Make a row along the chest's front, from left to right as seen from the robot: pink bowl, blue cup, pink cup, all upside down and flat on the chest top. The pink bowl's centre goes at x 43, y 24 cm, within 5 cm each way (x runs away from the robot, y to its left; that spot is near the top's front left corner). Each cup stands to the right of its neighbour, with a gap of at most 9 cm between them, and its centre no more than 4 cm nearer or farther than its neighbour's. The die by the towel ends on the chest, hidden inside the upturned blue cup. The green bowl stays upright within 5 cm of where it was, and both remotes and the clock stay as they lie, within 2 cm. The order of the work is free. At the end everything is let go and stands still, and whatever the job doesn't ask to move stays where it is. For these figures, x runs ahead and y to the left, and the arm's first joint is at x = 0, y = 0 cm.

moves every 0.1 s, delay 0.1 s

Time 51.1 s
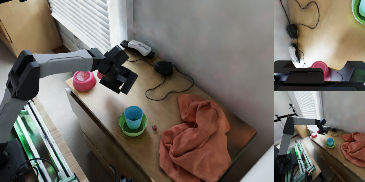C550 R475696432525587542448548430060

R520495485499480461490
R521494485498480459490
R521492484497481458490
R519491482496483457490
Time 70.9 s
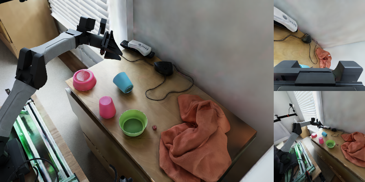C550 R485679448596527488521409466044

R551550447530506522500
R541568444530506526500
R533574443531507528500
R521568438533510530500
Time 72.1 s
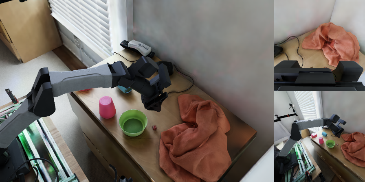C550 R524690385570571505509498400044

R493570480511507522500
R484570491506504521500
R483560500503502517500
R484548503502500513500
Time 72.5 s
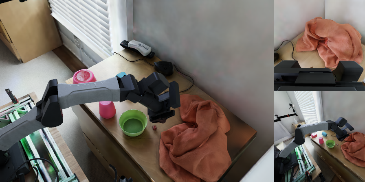C550 R528697376564576509498513401044

R487541501501500511500
R488541501500500511500
R488541500499500510500
R489540499499501510500
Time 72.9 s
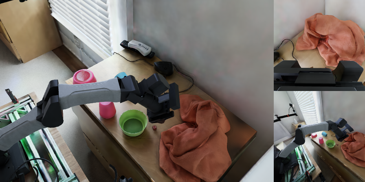C550 R527698377563577510498515401044

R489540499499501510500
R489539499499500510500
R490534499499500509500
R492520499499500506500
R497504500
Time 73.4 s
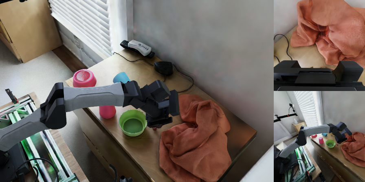C550 R525708377556582510496514401044

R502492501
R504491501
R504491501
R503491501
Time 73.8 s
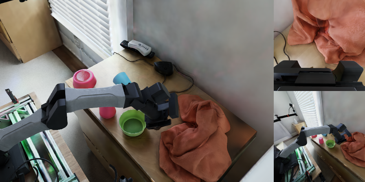C550 R523710376554584509495514401044

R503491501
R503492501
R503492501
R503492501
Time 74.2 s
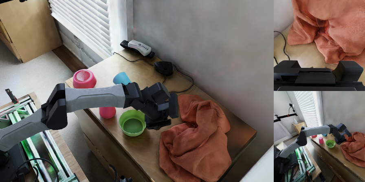C550 R523710376554584509495514401044

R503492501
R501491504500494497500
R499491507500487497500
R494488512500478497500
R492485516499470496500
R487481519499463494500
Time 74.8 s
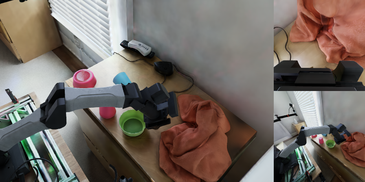C550 R521710378552584515505514401044

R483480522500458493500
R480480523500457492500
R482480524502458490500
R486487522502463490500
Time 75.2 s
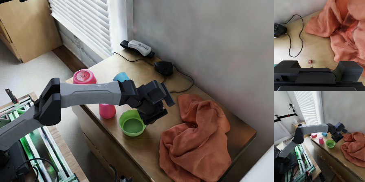C550 R515707383545583532539514409044

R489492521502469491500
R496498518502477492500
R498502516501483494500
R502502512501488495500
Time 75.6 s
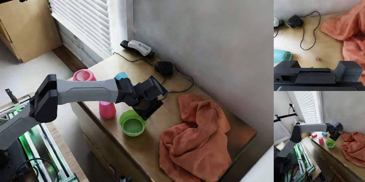C550 R511706389538581545563514423044

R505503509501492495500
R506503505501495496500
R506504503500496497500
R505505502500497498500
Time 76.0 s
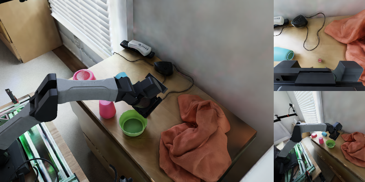C550 R511705391537579548567513427044

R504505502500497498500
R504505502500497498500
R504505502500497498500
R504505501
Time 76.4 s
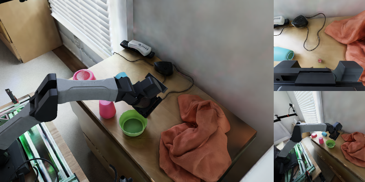C550 R511705391537579549568512428044

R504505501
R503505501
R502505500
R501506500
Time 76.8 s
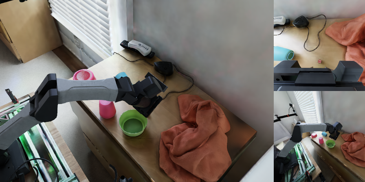C550 R511705391537578549570511429044

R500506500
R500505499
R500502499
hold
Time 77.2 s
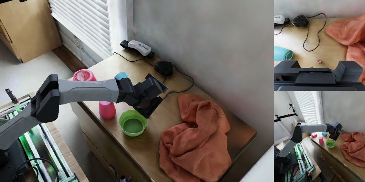C550 R512707392537579549570511429044

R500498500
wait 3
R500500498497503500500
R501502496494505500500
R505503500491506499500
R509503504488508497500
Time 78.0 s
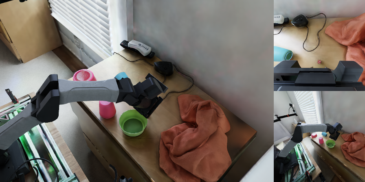C550 R512707392537579549570511429044

R508508508487508497500
R504514508485509499500
R499522503485509501500
R497527498486509502500
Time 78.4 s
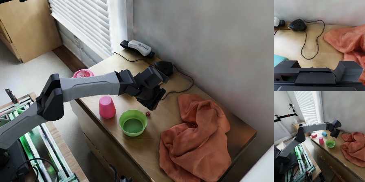C550 R518704397546578543569499427044

R491531490488508505500
R492531486490507505500
R492527485492507505500
R490527485493506505500
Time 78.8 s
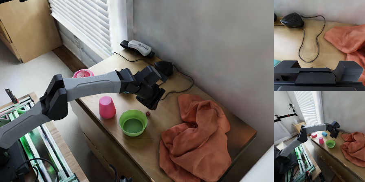C550 R518710400548580535567492426044

R489526487494505506500
R490522488495505505500
R495512491496504503500
R495511491496504503500
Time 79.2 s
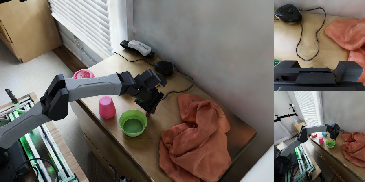C550 R517715398546583532566492425044

R495510491496504502500
R495510491496504502500
R495510492496504502500
R496508492496504502500
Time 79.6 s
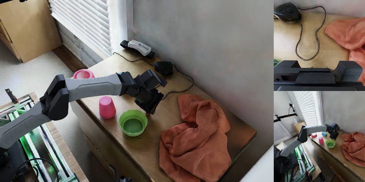C550 R516716398546583531566492425044

R497505494497504501500
R497504496498503501500
R497503498
hold
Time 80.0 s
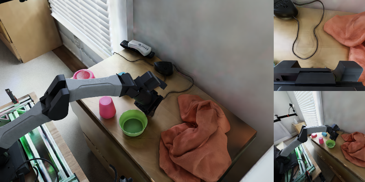C550 R516717396546585528563491423044

hold
R498499499
R498499499500500501486
R498499499500500501486
R499498499499499500485
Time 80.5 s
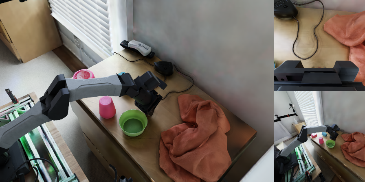C550 R515718397545585528563491423029

R499498498
R499497499500499500484
R500496499
R498497500500499501483
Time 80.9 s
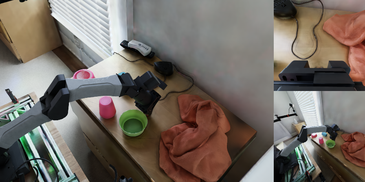C550 R515718396546585526562490423018

R497497499500499501487
R498494500500499501488
R499491500500499501488
R503479502501500498490
R506468504502500495490
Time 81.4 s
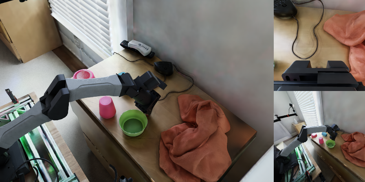C550 R515718396545585527563491423012

R509452506504500491490
R511436508506501488490
R511424509507501486490
R510418509507501485490
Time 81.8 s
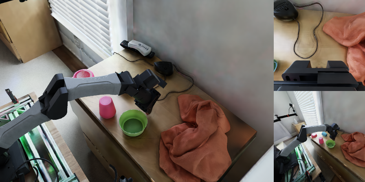C550 R516713396547584527562490423012

R508430509506501487490
R506447508505501490490
R504468506504500493490
R503479505503500495490
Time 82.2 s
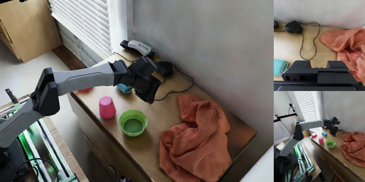C550 R517697398555578530561487422012

R503480504503501495490
R504475505503501495490
R506473505504501494490
R506471506504500494490
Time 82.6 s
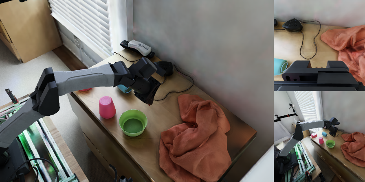C550 R517699397554579529561487422012

R506472506503500494490
R506475505503500494490
R505481505503500495490
R504490503502500497490
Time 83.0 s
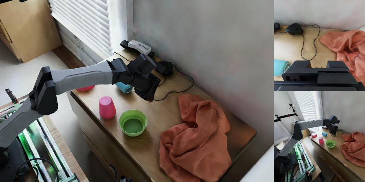C550 R517694398557576531561486422012

R502499500
R500506499
R499508499
R499507499
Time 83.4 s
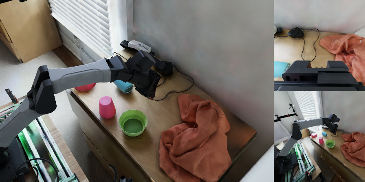C550 R519690399560574532560486421012

R499507499
R499507499
R499507499
R499507499
R499507499
R499507499
R493504500499500503490
R487502500498501505490
R477492505498501505490
R467482509498500505490
R453473517499499505490
R444464521499499504490
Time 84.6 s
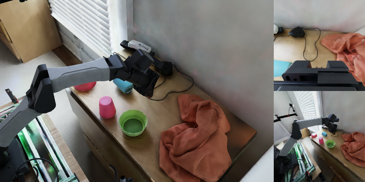C550 R515690401558575532560487421012

R438469524500499503490
R436480524
R433500520498500503490
R437514519498500503490
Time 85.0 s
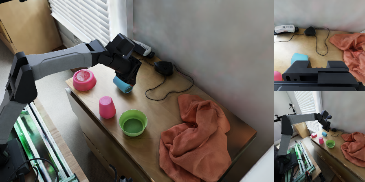C550 R495683411553578534564490424012

R440523518499500502490
R444525517500500500490
R448528516501500499490
R453528517501500497490
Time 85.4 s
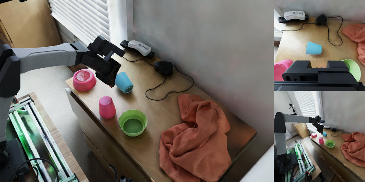C550 R473694417545583532567492427012

R462530514501500497490
R469533510501500497490
R480530504501501497490
R488527500501501497490
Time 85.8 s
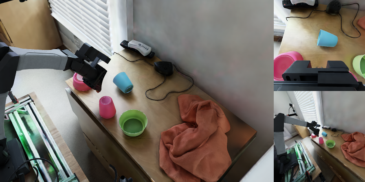C550 R457707421542585531570492429012

R496519499501502497490
R500517499500502498490
R500514498
R498515497
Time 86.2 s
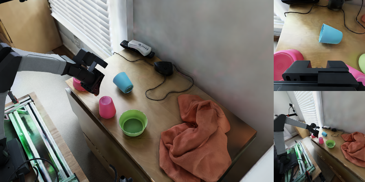C550 R455712421543584532570492429012

R496516495
R495516493496500501490
R494516493496500502490
R494516493496500502490
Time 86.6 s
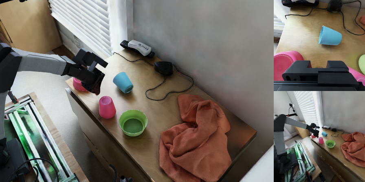C550 R456712422545583533569492428012

R494516493496500502490
R495515494496500501490
R496511495
R498504498
R501499501500500500529
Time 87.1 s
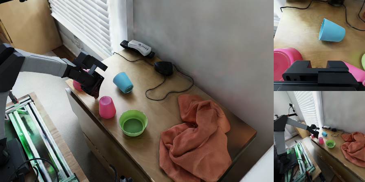C550 R454716420543585530569490428012

R502497502501500499529
R502497502501500499527
R502497501501500500506
R501498501
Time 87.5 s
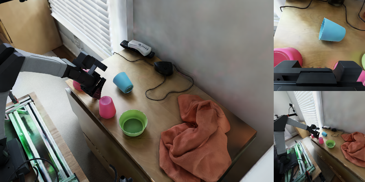C550 R455716420543585530569490428042

R501498501
R501498501
R501498501
R501498501
R501498501
R501498501
R500498501
R500498502
R500498502
R500498501
hold
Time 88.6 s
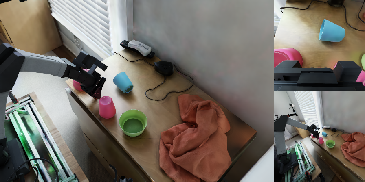C550 R455716420544585530569490428041

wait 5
R496498496498500501500
R493497493497500503500
R491488491496500503500
R491478491497501503500
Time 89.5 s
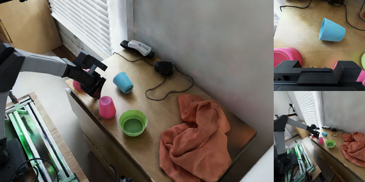C550 R454716419542586529569490428041

R492464495500503504500
R494451498503506504500
R499444503508512506505
R501445505512517509505
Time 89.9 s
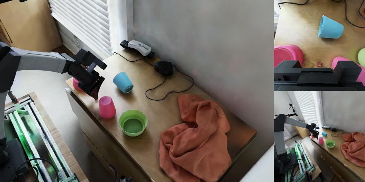C550 R452710418539589525568491427042

R507455505514526514511
R512464502515532519507
R517473502516537522511
R518485504516539525506
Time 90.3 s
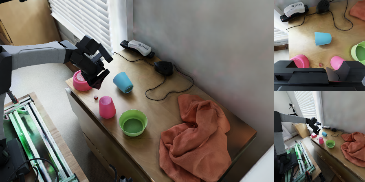C550 R458694421538587531548509413055

R515501504514540529510
R512508504513540531505
R514507505514540531508
R518502506515541530500
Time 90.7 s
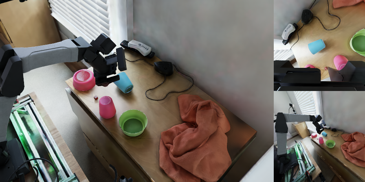C550 R468690423532589532508531405066

R522501506515542528507
R524503506515542528500
R524509505514540527500
R526514505514539526500
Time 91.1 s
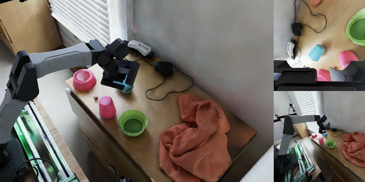C550 R477689424527590535468542415073

R523521505511533523500
R521526506509529521500
R515527507507521516500
R510526507505515513500
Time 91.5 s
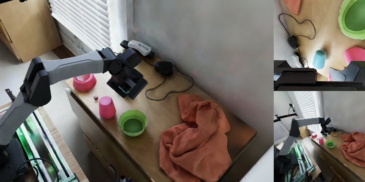C550 R486694426521590538431541440073

R504521505503509509500
R504515505502506505500
R502509503502503503500
R502506502502502502500
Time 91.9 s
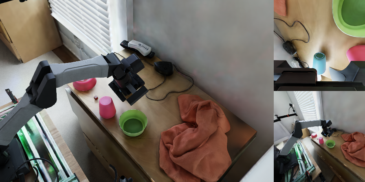C550 R488700427517591538423537448073

R502506502
R502507502
R503507502
R503507501
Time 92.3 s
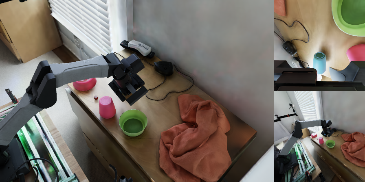C550 R487700427517591539422536448073

R503506501
R503504501
R504500501
R504498501
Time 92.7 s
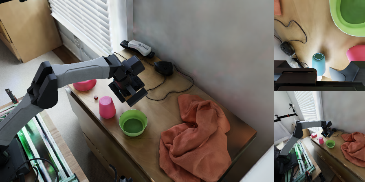C550 R487702427515591539421535449073

R503498501
R502499501
hold
hold
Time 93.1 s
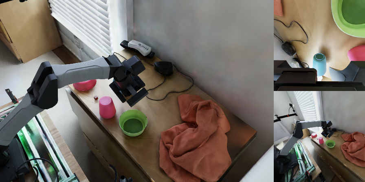C550 R488701427516590539422536449073

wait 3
R502502502499501499500
R505504504500502498500
R506511507499503498500
R506519510498503498500
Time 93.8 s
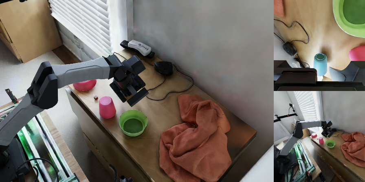C550 R489701428518590540422537451073

R504528510497503499500
R502533511496503500500
R500528512496502499500
R500523510496501498500
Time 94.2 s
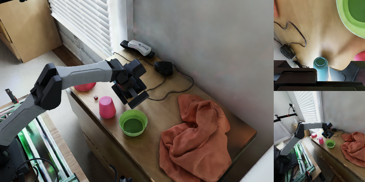C550 R490708430517590540420536453073

R501515507497501498500
R503510504497501497500
R503507502497501497500
R503506501497501498500
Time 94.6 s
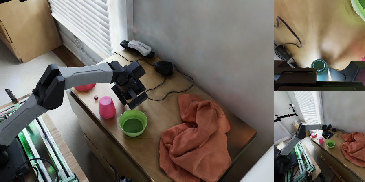C550 R490712432517590539419536453073

R502506501497501498500
R501506500497501498500
R501505500497500498500
R501505500496500498500
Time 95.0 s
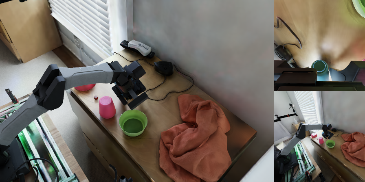C550 R490712432518590539419536453073

R499504500497500499500
R499503501
R498502500498500500460
R498501499498500501460
